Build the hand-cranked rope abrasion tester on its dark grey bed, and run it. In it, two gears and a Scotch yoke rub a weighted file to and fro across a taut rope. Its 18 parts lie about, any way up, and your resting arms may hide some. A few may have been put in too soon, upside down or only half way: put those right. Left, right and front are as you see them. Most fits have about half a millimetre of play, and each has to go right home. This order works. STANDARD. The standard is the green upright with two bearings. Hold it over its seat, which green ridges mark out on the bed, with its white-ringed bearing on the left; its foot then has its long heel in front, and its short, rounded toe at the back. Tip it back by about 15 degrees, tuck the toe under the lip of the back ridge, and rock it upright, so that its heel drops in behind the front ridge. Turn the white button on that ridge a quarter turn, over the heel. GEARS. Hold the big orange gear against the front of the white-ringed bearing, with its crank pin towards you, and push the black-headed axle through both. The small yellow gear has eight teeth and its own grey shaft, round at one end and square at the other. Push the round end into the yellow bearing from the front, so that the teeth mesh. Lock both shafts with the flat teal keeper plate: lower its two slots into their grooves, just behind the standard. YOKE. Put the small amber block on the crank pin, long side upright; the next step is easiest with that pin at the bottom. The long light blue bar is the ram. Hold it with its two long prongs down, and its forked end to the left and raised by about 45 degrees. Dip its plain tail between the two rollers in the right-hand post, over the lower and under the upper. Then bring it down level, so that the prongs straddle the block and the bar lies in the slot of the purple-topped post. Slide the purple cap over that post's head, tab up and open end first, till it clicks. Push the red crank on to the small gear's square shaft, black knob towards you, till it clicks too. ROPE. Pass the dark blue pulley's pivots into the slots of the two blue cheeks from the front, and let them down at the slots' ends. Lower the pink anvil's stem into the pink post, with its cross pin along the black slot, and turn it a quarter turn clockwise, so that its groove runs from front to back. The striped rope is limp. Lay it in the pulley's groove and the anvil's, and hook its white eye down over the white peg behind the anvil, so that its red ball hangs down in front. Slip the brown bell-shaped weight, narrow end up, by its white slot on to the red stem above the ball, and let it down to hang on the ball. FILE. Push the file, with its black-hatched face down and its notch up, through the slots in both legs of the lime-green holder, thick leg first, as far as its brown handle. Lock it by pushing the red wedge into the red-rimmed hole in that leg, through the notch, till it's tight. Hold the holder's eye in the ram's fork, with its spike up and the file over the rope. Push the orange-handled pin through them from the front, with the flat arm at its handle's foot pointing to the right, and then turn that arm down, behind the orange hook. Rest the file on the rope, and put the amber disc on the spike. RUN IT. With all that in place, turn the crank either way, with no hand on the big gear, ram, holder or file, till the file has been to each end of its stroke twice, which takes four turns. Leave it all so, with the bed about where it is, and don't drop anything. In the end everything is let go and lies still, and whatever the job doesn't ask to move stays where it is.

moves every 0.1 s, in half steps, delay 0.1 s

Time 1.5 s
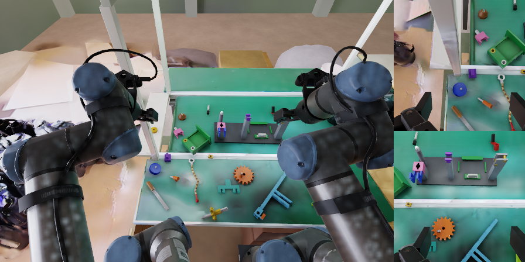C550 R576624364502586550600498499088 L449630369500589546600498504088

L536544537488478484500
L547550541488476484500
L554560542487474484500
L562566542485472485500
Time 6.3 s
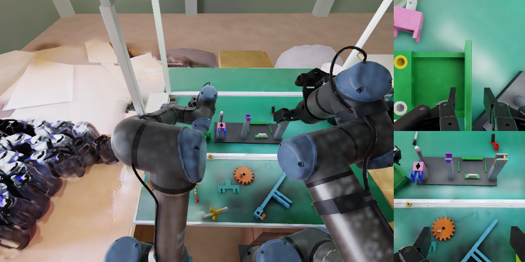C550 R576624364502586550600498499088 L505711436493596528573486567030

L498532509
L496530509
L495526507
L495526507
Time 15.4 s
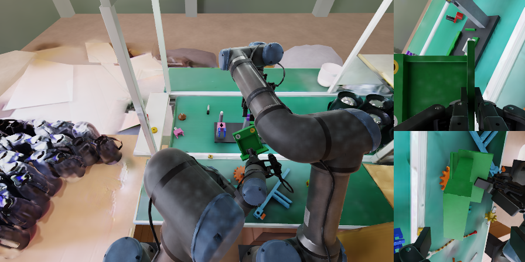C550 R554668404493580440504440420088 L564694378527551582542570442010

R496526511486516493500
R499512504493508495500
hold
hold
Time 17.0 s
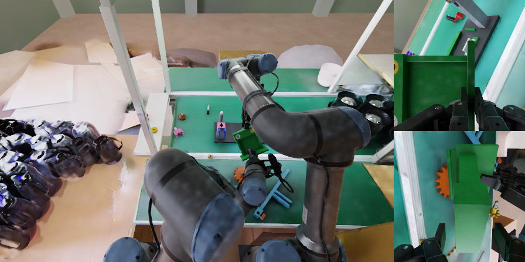C550 R554677401491576436497435424058 L564694378527551582542570442010

R498506492
R498506492
R499506494
R499504494
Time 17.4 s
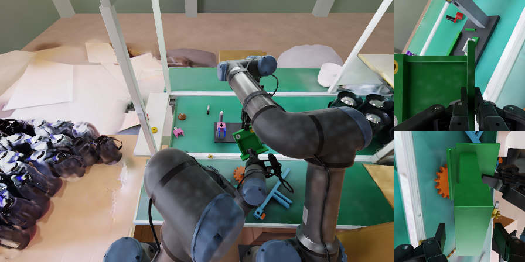C550 R553679400491576436497435424058 L564694378527551582542570442010

R499502494
R499502494
R499504494
R499504496
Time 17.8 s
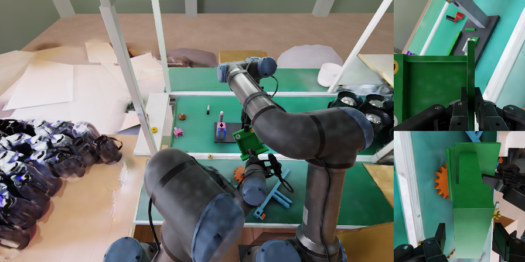C550 R553680399491576436497435424058 L564694378527551582542570442010

R499502496
R499502496
R499502496
R499502496
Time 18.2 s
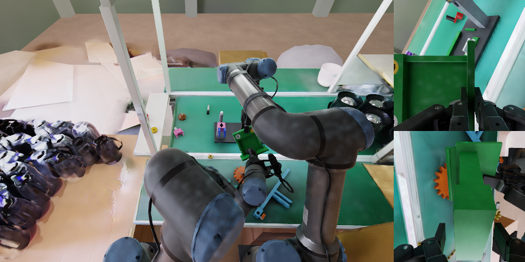C550 R553680398491576436497435424058 L564694378527551582542570442010

R499502496
R499502494
R499504494
R499502496
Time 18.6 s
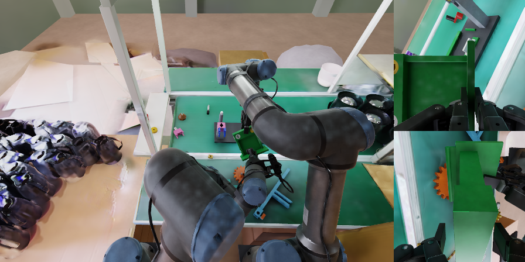C550 R553681398491576436497435424058 L564694378527551582542570442010

R500500498500502500460
R500498500500502500460
R500498500500502500460
R502498500500500500460
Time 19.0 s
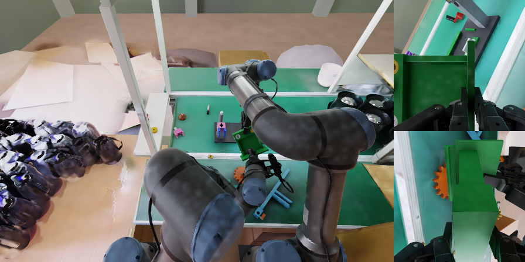C550 R553681397491576436496435424037 L564694378527551582542570442010

R502498500500500500463
R502498500500500500463
R502500500500500500463
hold
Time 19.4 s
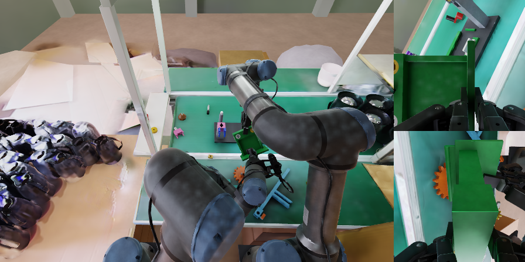C550 R553681398491576436496435424037 L564694378527551582542570442010

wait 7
L500502500500500500514
L500502500500500500511
L500500500500500500511
hold
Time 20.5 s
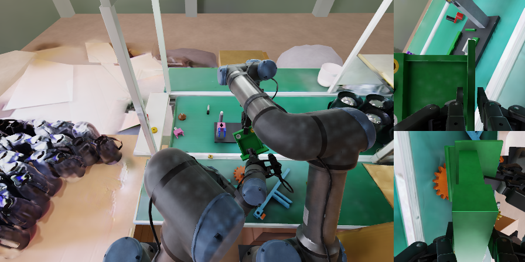C550 R553681397491576436496435424037 L564694378527551582542570442021

hold
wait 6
L495492487
L492484473
L486474454
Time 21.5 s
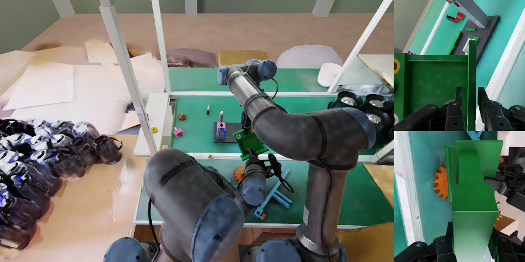C550 R553681397491576436496435424037 L563692375527551582542570443020

L485470446
L486466452
L488464462
L492448471
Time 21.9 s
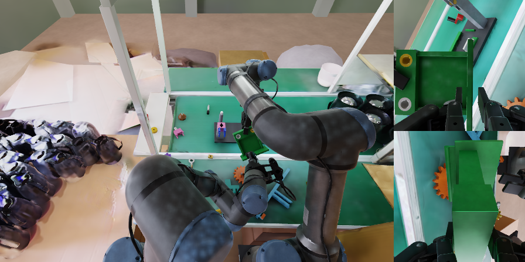C550 R553681397491576436496435424037 L561687368527551582542570443020

L492432473
L497450484
L498476492
hold
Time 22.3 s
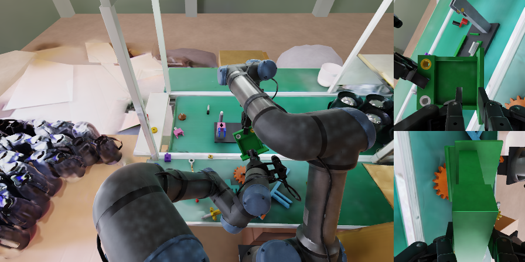C550 R553681397491576436496435424038 L560678365527551582542570442020

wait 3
L496500501498500498500
L484494510495504497500
L465484520493508495500
L446474524491512494500
L433466522490514490500
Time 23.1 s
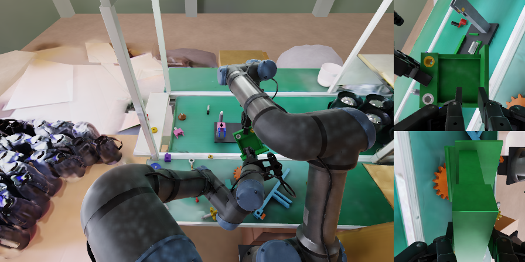C550 R553681397491576436496435424038 L553675368533554578541566437020

L424460516491516488500
L422456506493518485500
L425456493495518485500
L431458484499518484500
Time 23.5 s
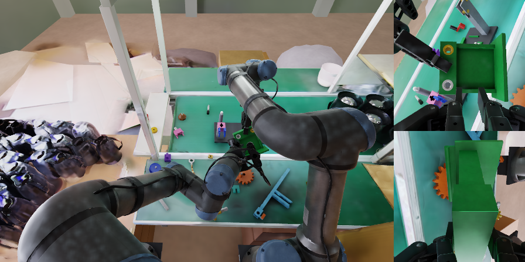C550 R553681397491576436496435424038 L540667368546553571540559430020

L440462478501516485500
L452468477503514487500
L467476478502510489500
L481486486503508493500
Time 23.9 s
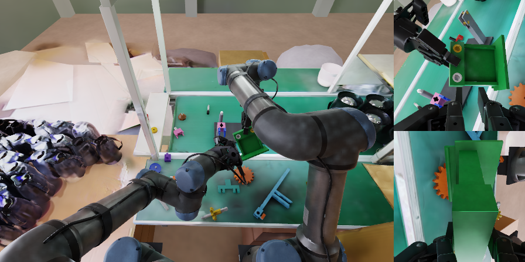C550 R553681397491576436496435424038 L532662365555549568539557428020

L491494494
hold
hold
hold
